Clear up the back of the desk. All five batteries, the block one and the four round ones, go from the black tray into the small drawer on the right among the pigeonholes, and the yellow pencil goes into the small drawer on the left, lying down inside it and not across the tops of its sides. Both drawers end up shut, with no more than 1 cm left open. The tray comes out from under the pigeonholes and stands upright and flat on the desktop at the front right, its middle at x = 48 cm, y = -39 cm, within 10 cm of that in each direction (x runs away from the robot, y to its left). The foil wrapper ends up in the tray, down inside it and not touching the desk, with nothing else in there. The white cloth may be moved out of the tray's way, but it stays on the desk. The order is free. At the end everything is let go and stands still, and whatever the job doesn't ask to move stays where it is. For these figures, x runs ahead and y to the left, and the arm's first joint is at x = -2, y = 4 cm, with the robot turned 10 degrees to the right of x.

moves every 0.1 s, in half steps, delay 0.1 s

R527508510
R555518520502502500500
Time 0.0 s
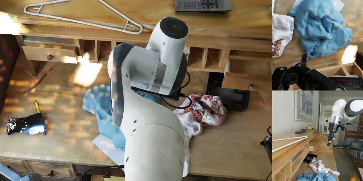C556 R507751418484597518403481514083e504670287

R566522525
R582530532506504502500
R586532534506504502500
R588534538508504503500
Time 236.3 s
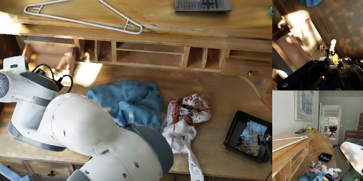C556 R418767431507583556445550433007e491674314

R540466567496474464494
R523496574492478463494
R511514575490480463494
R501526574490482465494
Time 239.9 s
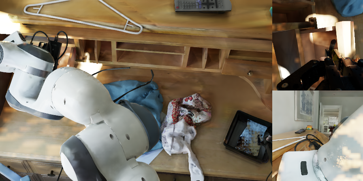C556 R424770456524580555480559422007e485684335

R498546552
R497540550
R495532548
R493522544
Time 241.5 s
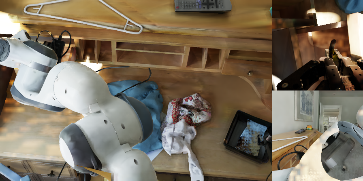C556 R424782467524582552478557421007e482693345

R495500514506496500494
R495502510
R496500504
hold
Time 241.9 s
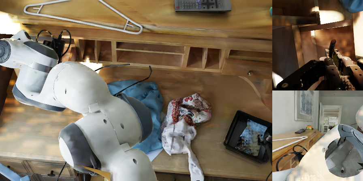C556 R423782468524580554480559422007e482693346

hold
hold
hold
hold
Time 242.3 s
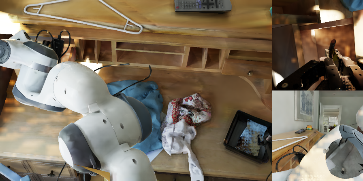C556 R423782469523580555480559422007e482693346

hold
R502500498500502500514
R502500498500500500513
R502500498500500500512
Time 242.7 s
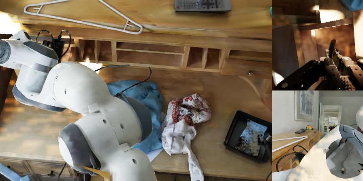C556 R423782469523580555479559422012e482693346

hold
hold
hold
hold
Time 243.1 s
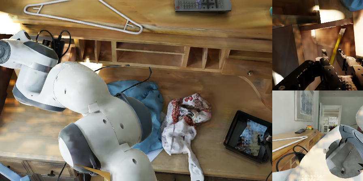C556 R423782469523580555479559422020e482693346

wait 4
R503486484
R504474470
R505460458
R504452446
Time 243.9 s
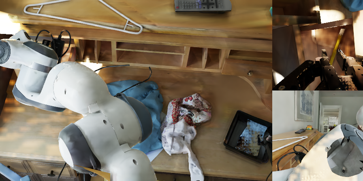C556 R423781468523580555480560422020e482692345

R503462452
R505476460
R506492470
R505500478494502500500
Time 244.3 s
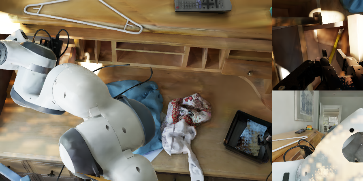C556 R423775464523579557481561423020e483688341

R503504482494502500500
R503502484494502502500
R503500486
R503496490
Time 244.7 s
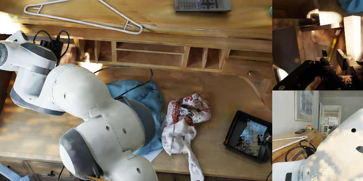C556 R423776463523580556479560423020e484688340

R504496494
R504498496
hold
hold
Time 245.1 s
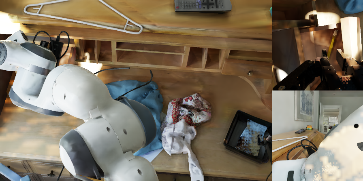C556 R424775461523580555479559422020e484687339

hold
hold
hold
hold
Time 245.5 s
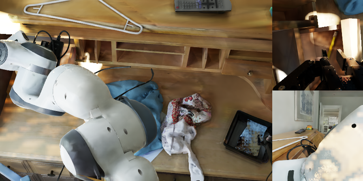C556 R424775461523580555480559422020e484687339

hold
R499488482502508506500
R499476462505516514500
R501478458507522519500
R503484460508526523500
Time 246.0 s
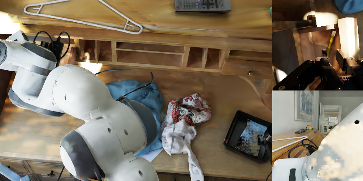C556 R423774459522581554476558422020e484686338

R502494466508526525500
R502502476508522523500
R499504486507516517500
R500502494505510512500
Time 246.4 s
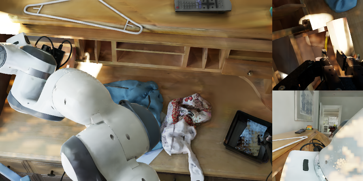C556 R424773455521582554463558427020e486683334

R498500500505506508500
R498500502505504508500
R498500504504504506500
R500500504504504504500
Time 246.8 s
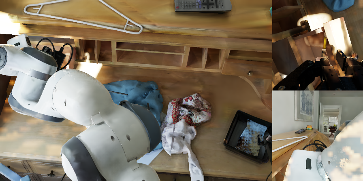C556 R424773454520582554459557429020e486683333

hold
hold
hold
hold
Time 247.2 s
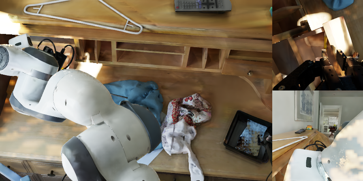C556 R424773454520582554457557430020e486683333

hold
R497502492503510510500
R497506484507522520500
R498512476510532531500
R500514472510536535500
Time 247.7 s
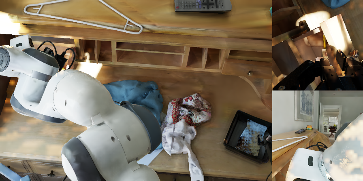C556 R423774453518582555449555434020e486682333

R500516472510538535481
R502516472510538535481
R500516472510538535484
R500518474510538537493
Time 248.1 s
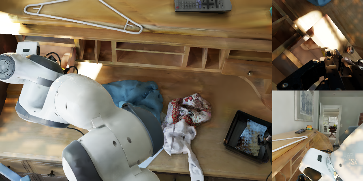C556 R423776450513582556428546448004e487681330

R501524478512540537500
R501530480512540537500
R500544494510538537500
R498554504510536535500
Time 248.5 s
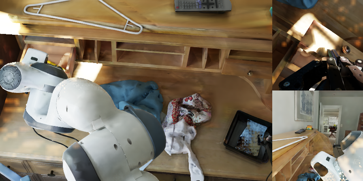C556 R422780447509581558412533467000e488680329

R497542510506524524500
R495530510503514514500
R493518538500506506500
R496510566
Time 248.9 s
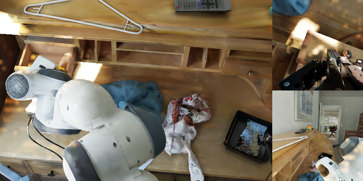C556 R424785447506580560405522480000e488681331

R496508592
R497512608
R496516616
R496516622
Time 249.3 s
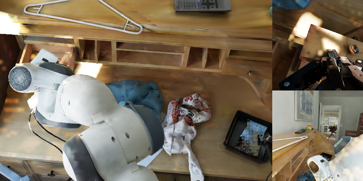C556 R425784455507579561404522482000e487683334

R493516596
R492516592
R492516584
R493514580
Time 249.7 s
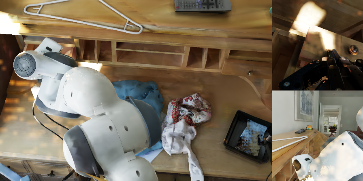C556 R426784466506579561404521482000e486688341

R496514566
R496514560
R496514554
R498512552496498496500
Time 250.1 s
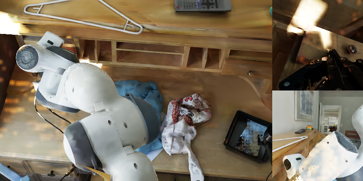C556 R426784473505579561404521481000e485691345

R499512544496498496500
R499512542496498496500
R499512540494498496500
R501512540494498498500
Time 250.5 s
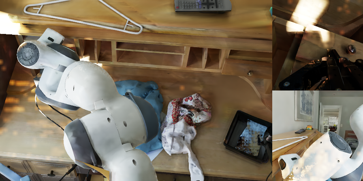C556 R426785477505579561404521481000e485693347

R501512542494498498500
R501512538
R500512532
R500510532
